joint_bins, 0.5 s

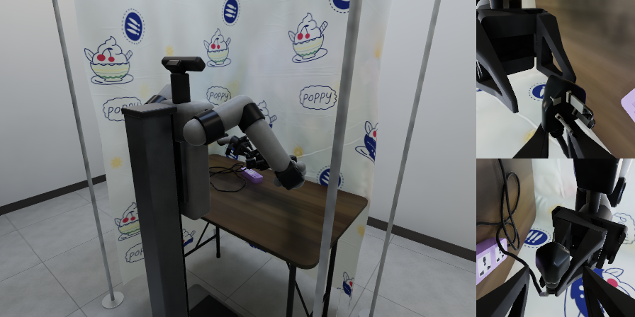R joints -15 42 -35 -106 -63 -44 6, 414 18 162, 22 97 -13, 0 14 99, 46. L joints -26 42 -30 -92 -59 -62 -5, 448 39 158, 8 -91 -40, -1 40 -92, 16. Camera -645 -751 628, 73 59 -34, 63 -78 0

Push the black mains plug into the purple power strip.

134 117 135 130 124 123 120 129 128 128 128 128 128 128 128 0
